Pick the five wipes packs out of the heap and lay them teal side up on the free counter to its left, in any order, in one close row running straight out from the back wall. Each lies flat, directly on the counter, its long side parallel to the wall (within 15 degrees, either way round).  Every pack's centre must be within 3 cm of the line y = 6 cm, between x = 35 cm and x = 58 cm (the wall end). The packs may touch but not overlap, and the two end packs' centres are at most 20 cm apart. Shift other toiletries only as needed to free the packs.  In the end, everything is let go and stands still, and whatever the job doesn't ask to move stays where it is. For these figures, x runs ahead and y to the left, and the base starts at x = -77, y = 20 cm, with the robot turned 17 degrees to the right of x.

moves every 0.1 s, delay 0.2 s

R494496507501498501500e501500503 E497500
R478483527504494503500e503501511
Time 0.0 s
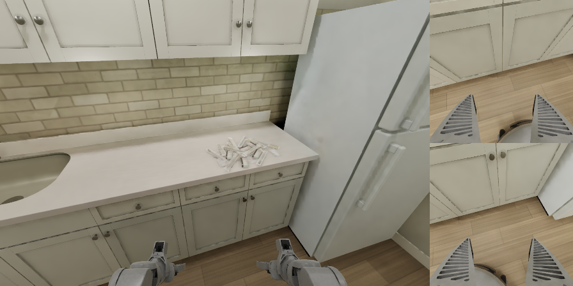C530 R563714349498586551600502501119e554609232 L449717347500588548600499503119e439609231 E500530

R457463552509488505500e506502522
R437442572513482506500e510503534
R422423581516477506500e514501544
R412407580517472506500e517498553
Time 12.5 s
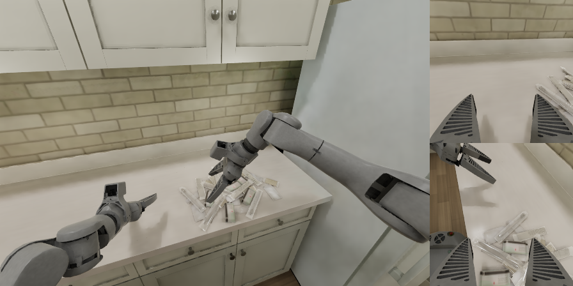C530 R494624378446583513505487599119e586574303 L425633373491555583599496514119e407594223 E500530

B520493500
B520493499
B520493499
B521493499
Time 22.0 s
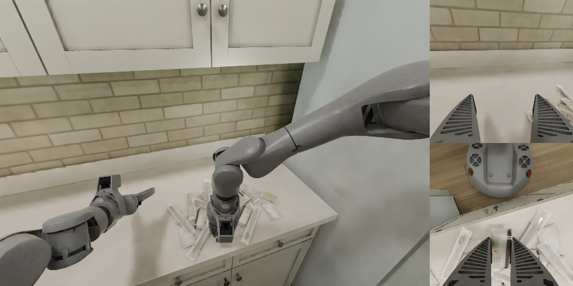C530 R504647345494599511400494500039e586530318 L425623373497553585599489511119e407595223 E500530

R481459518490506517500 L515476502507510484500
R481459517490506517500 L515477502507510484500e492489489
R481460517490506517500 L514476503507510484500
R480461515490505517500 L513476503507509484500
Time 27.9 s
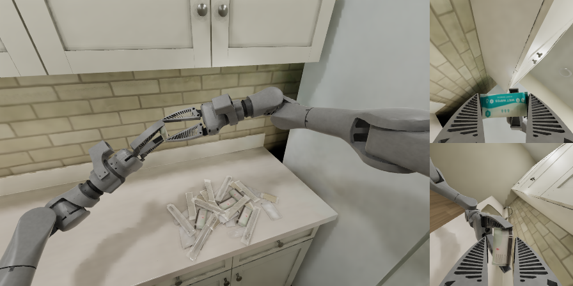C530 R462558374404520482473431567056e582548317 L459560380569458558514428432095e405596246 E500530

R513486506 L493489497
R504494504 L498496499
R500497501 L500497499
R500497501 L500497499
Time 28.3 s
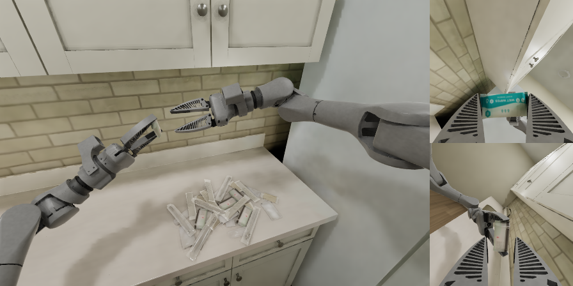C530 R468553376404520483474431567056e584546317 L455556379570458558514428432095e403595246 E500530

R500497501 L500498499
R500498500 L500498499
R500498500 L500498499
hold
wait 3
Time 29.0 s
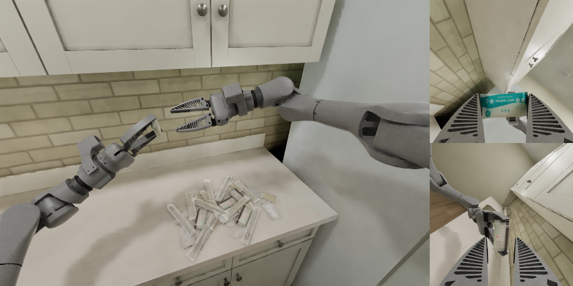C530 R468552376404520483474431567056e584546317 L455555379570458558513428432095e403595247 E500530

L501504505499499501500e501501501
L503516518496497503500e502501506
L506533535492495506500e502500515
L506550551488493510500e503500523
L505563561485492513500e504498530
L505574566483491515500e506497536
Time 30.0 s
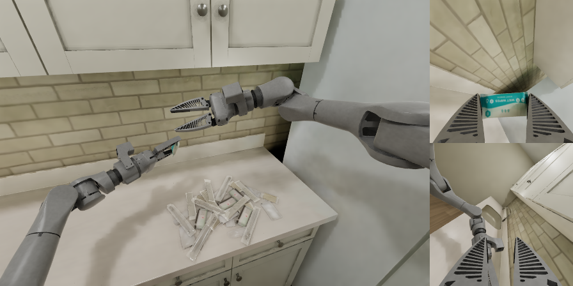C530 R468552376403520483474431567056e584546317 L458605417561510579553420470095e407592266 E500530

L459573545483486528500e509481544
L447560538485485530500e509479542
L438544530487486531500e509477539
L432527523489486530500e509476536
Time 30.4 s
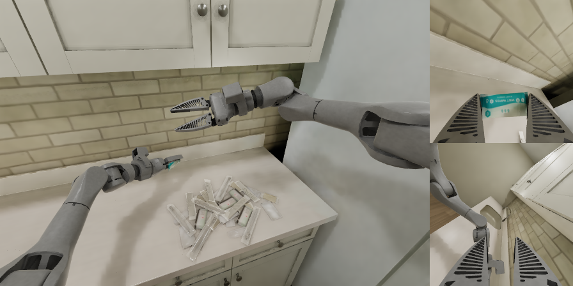C530 R468552376403520483474431567056e584546317 L443640435531552580584446502095e410586282 E500530

L432510517491487527500e508477531
L435499512494488525500e507478526
L445491508496491521500e505481520
L456488506497493516500e504486515
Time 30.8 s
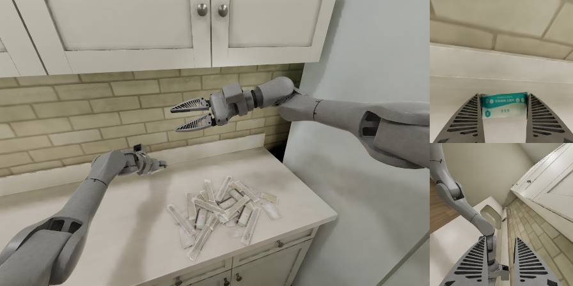C530 R468552376403520483474431567056e584546317 L416649441492568573596485524095e413578294 E500530

L473489504499495509500e503491510
L492495502500498503500e502496504
L498499501
hold
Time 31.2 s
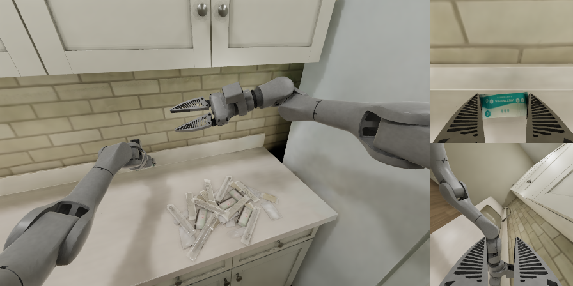C530 R468552376403520483474431567056e584546317 L404646442477567570595500531095e414573299 E500530

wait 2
R497509497500499497500e499498501
R492535487499497489500e499495501
R490569475498495478500e500491502
R497600466499494468500e501487502
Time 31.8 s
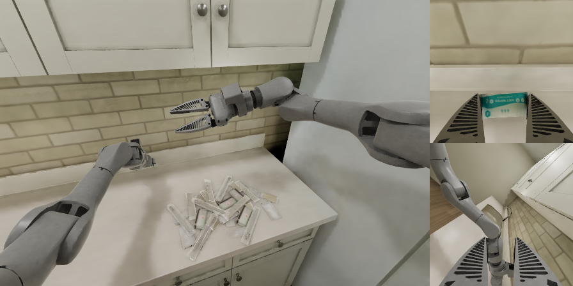C530 R466558375405525481469433567056e584544317 L403646442477567570595500531095e414573299 E500530

R515618465502494462500e502483502
R539627469506494458500e502479502
R564622479510495456500e502476502
R584606493514495457500e503475501
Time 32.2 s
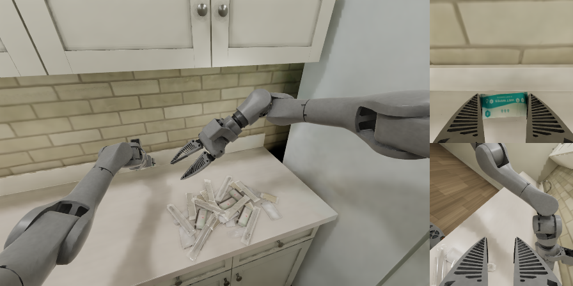C530 R473607361433570475434459563056e584539318 L403646442477567570595500531095e414573299 E500530

R594585508517495461500e503475500
R593561518518494467500e502476500
R581537523517494474500e502479499
R561519522513495481500e502483499
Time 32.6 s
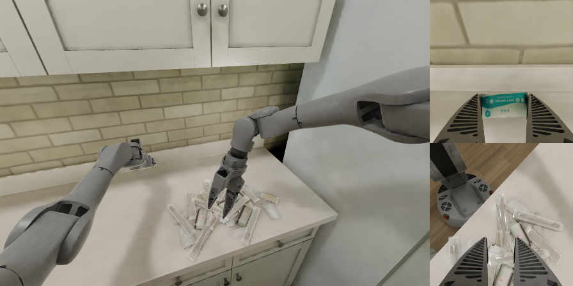C530 R510645361483598491415490552056e586531318 L403646442477567570595500531095e414573299 E500530

R537508515508497489500e500490500
R514502507504498495500e500495500
R504500503
R502501501
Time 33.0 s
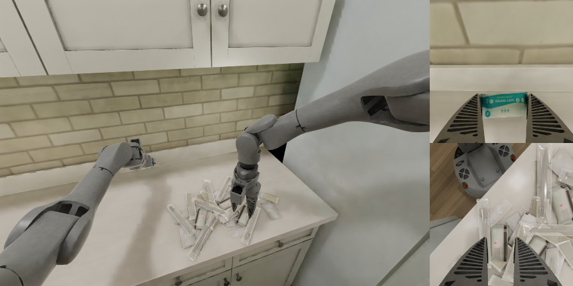C530 R527651367501600503412499548056e586526318 L403646442477567570595500531095e414573299 E500530

R502500501
hold
hold
hold
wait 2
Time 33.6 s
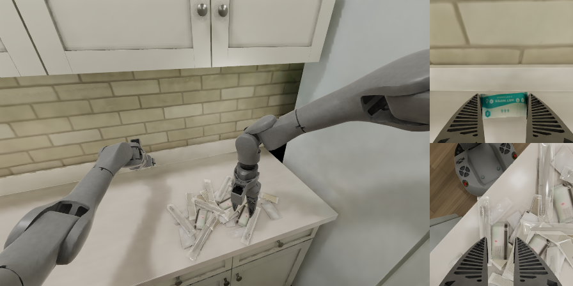C530 R527651367501600503412500547056e586525318 L403646442477567570595500531095e414573299 E500530

hold
R500503500500500500495 L500506501500501501500
R500505500500500500495 L499512502500502501500
R500507500500501500491 L497514502
R501507500500501501494 L496512502501501500500
R501507500 L498510503501502500500
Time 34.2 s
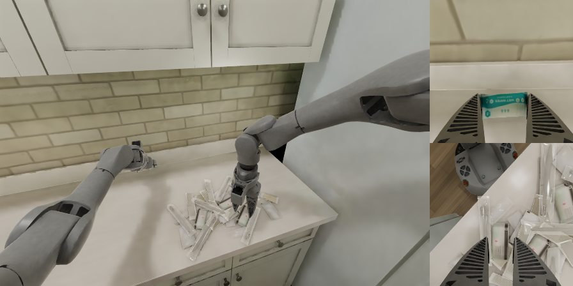C530 R527651367502600504412500547049e586526318 L403650443478567571596500530095e415573300 E500530

R501507500 L498510502
R500506499 L498510501500501501500
R500506499 L499508502
R500506499 L500507502501501500500
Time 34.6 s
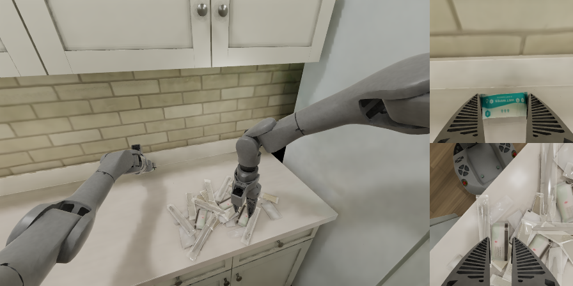C530 R528653368501600504412499548046e586527318 L403654444479567572596500528095e415572301 E500530

R500504499 L500503501
R500505499 L499504501
R500507499 L499507501
R500509499 L499506502
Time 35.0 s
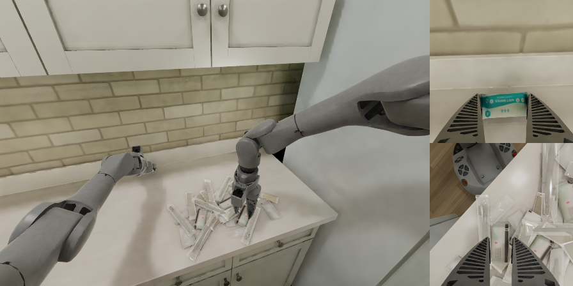C530 R528654368501600504412499548046e586528318 L403656444480566573596500527095e416572301 E500530

R500508499 L500503503
R500507499 L500502503
R499507499 L500502503
R499506499 L500502502
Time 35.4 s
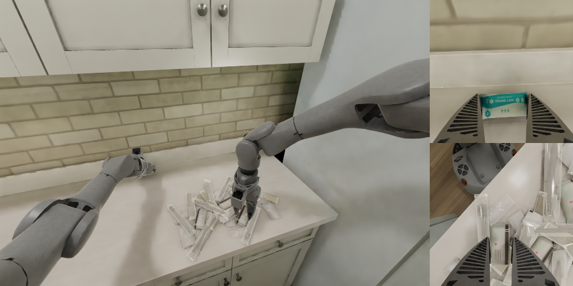C530 R528656368501600504412499548046e586529318 L402658445480566572596500527095e417571303 E500530

R500506498 L500502502
R500506499 L500502502
R500505499 L500502502
R500505499 L500502502
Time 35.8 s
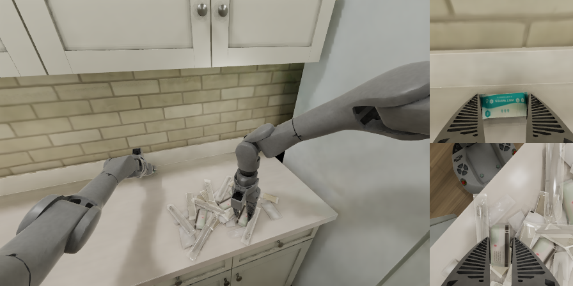C530 R528658368501600504412499548046e585530318 L402659446480566572596500527095e418569304 E500530

R500505499 L501502502
R500505499 L501501502
R500505499 L501501502
R500505498 L500502501
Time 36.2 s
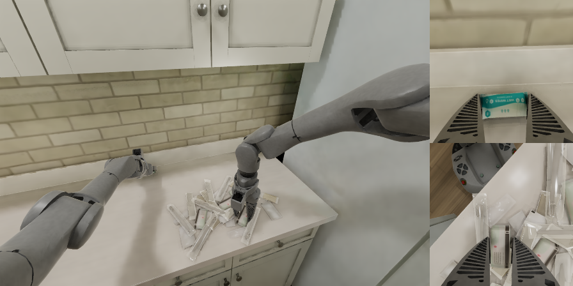C530 R528659368501600504412499548046e585531318 L402660446480566572596500527095e419568306 E500530

R499505498 L500503501
R499505499 L500503501
R500505499 L501504500
R500505499 L501504499
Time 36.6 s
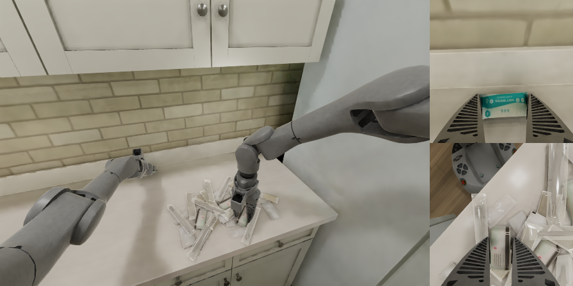C530 R528660368501600504412499548046e585531318 L401660447480565573596500527095e420567307 E500530

R500504499 L501503499
R500503499 L501503499
R500502499 L501502499
R500502499 L501502499
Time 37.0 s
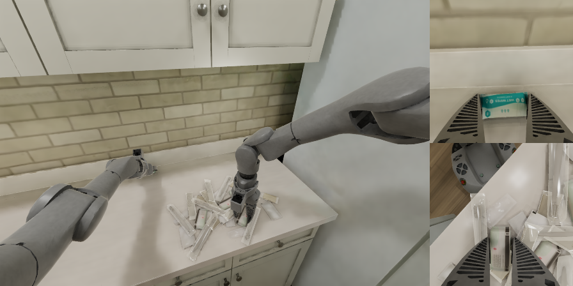C530 R528660368501600504412499548046e585532318 L401661447480566573596500527095e421566308 E500530

R500502499 L501502499
R500502499 L501502499
R500502499 L501501499
R500502499
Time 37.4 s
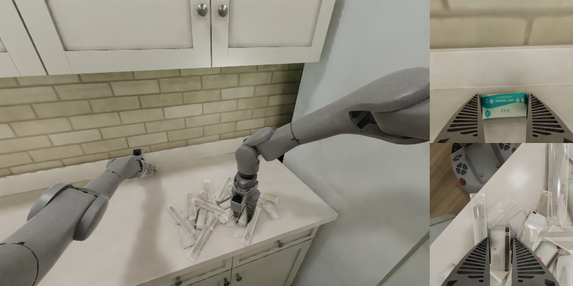C530 R528661368501600504412499548046e585532318 L402661447480566573596500527095e421566308 E500530

hold
hold
hold
R500501499500500500495 L500501499499500500522
R500501499500500500495 L500501499499500500522
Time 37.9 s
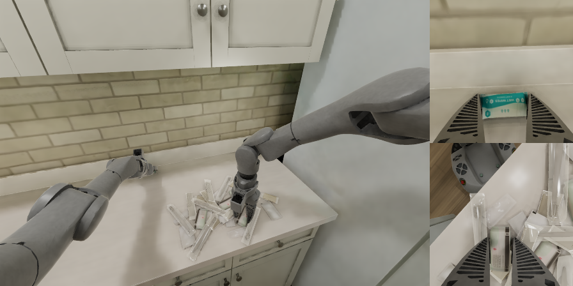C530 R527661368501600504412499548046e585532318 L402661447480566573596500527095e421566308 E500530

R501502499499500500490 L499500500500500500514
R501502499499500499490
R501501498500500499490
R501501497500500500495
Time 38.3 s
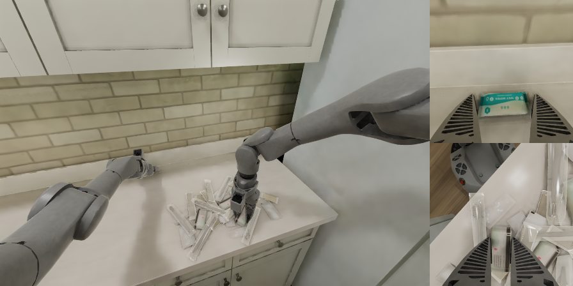C530 R527661369501600504412499547040e584532318 L402661447480566572596500527115e421566308 E500530

R501501497499500500495
R501501498499500500495
R501501498499500500505
R501502497
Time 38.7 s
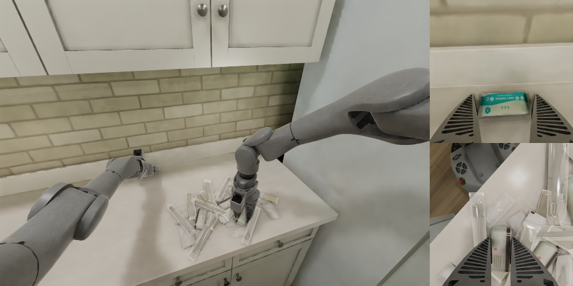C530 R527661368501600504412499547039e584532318 L402661447480566572596500527115e421566308 E500530

R501502497
R501501497
R500501497
R500502497
R501502497
R501485497 L500484500
R501468497 L500468500
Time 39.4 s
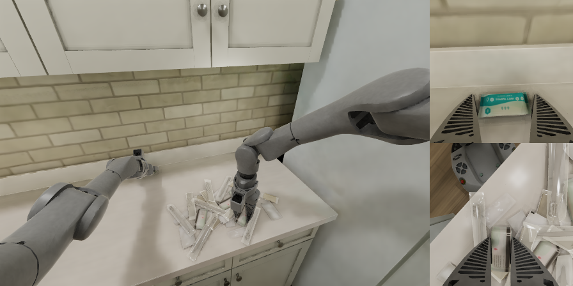C530 R527661369501600504412499547040e585531318 L402661447480566572596500527115e419566307 E500530

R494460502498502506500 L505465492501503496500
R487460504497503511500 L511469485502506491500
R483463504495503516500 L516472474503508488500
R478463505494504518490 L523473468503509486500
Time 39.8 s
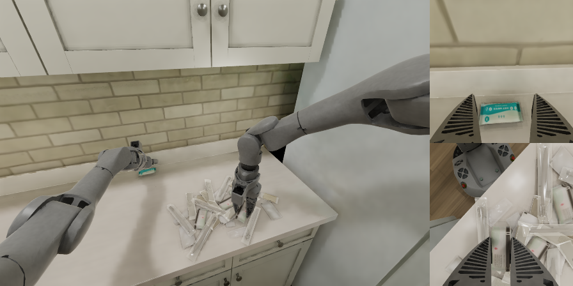C530 R526650367496600501412496548036e588527317 L404648447485565575597495524115e413570301 E500530

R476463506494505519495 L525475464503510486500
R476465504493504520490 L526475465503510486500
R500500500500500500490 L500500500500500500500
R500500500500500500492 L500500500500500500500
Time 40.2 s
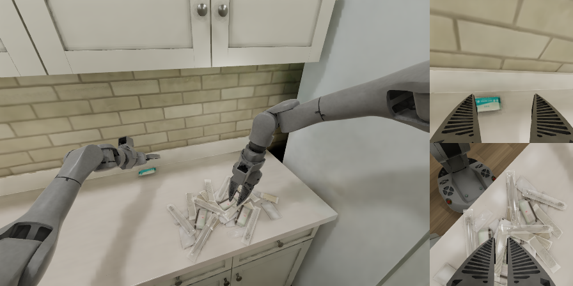C530 R515633370468594494419476554023e595526314 L414632435511560579595471509115e403576286 E500530

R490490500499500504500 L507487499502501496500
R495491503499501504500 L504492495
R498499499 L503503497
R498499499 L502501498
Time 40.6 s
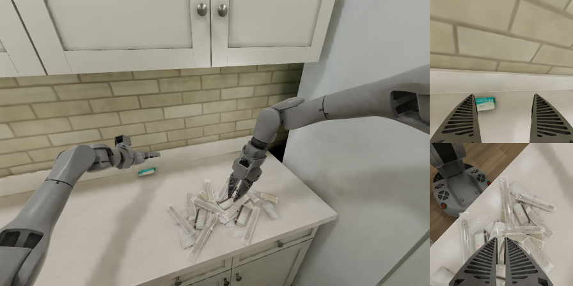C530 R516633370468595494419477554015e596527314 L414631435510560580595472509115e401577283 E500530

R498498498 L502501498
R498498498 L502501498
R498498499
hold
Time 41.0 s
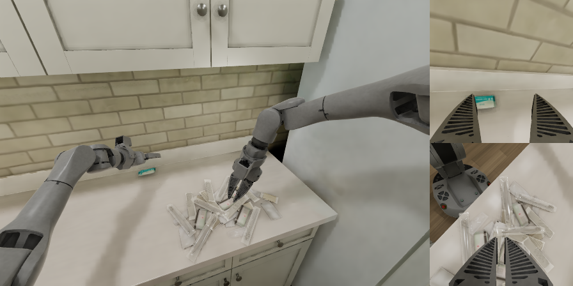C530 R515633370468595494419476554015e596528314 L414632435510560580595471509115e401577283 E500530

hold
hold
hold
R503505500501499497540
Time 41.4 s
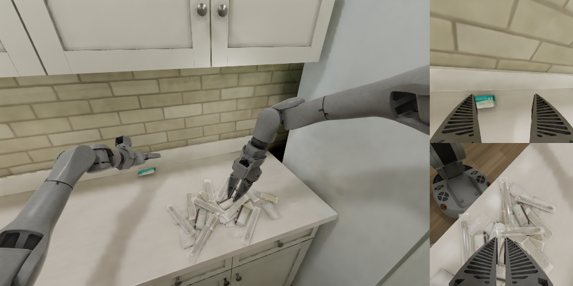C530 R515633369468594493419476554015e595528314 L414632435510560579595471509115e401577283 E500530

R507511499502499495540
R510514499502499493525
R509513500503499492507
R507510501502499494500
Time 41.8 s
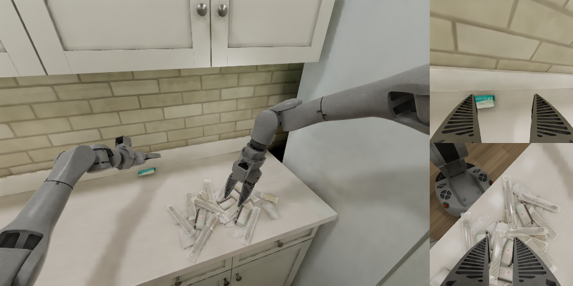C530 R517636369473596494418480553054e594527314 L414632435510560579595471509115e401577283 E500530

R507509501502499494500
R510511501502499494500
R509511500502499494500
R508510501502499494500
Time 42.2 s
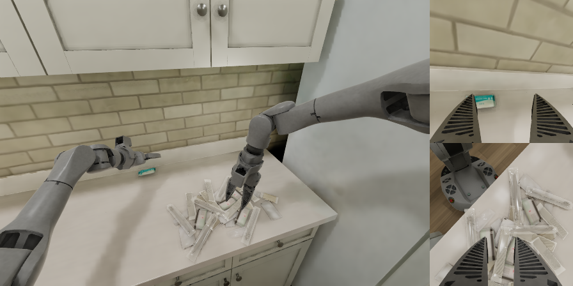C530 R519640368480598496416485552057e592526315 L414632435510560579595471509115e401577283 E500530

R507509501502499495500
R507508501502499495500
R506506501502499496500
R505505501502499497500
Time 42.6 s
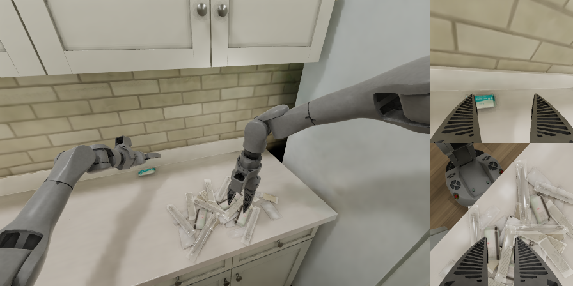C530 R521644368487599497414490551057e590526316 L414632435510560579595471509115e401577283 E500530

R506505501501500497500
R505505502501500497500
R505506502502499497500
R506506502502499497500
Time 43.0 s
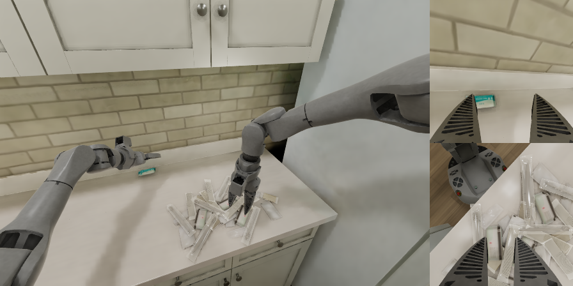C530 R522645367490599498414492550057e589526317 L414632435510560579595471509115e401577283 E500530

R504505501501500497500
R504504501
R505505501501500497500
R505505501
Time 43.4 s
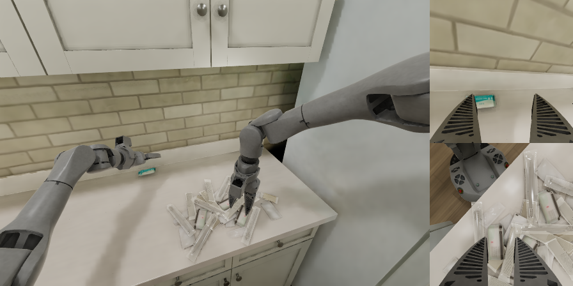C530 R523647368493600499413494549057e588526317 L414632435510560579595471509115e401577283 E500530

R504505500
R505505500501499498500
R504505500
R503504500501500498500
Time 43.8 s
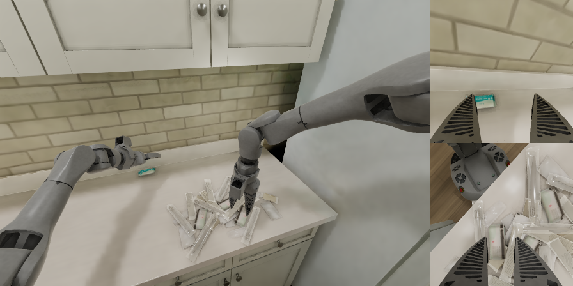C530 R524648368495600500413496549057e587526317 L414632435510560579595471509115e401577283 E500530

R504504501
R504504501501499498500
R504505501501499497500
R504505501
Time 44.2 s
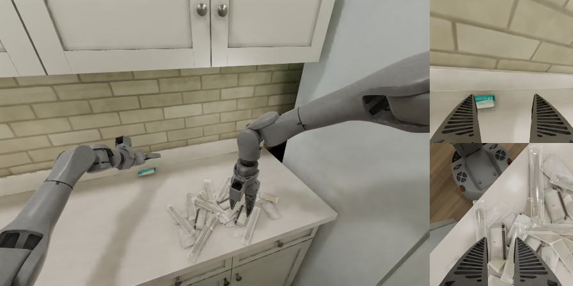C530 R525649367497600501413497549057e587526318 L414632435510560579595471509115e401577283 E500530

R505504501
R504503502
R503502502
R503502502
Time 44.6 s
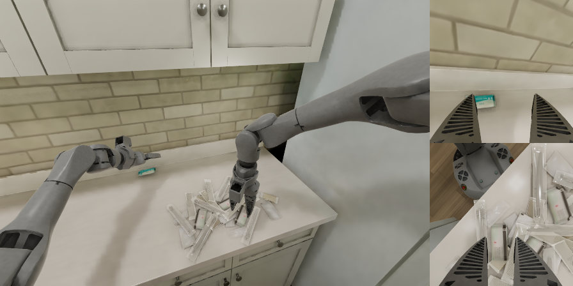C530 R525650367498600501412498548057e586526318 L414632435510560579595471509115e401577283 E500530

R503502502
R503502501
R503501501
hold
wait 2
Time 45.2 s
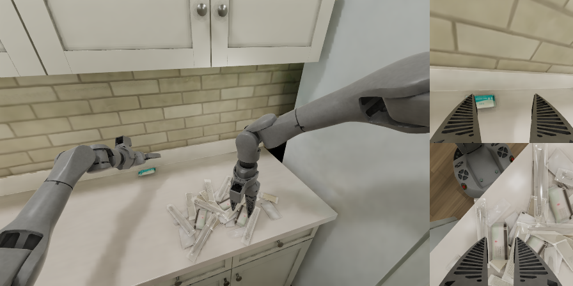C530 R526650367499600501412498548057e586527318 L414632435510560579595471509115e401577283 E500530

R499504497500499499495
R498508495500498499495
R497509494500498500492
R497508495500498501495
R498507496
